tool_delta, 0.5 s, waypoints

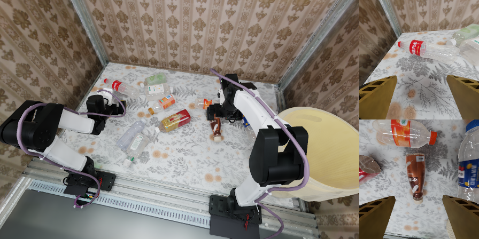R 193 631 412, 0 97 22, 100 0 0, 90. L -350 678 546, -2 43 90, 99 10 -2, 94. Camera 751, 0 84 54, 100 0 0

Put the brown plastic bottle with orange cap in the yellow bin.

R494497516499497499501 L500500500500500500500
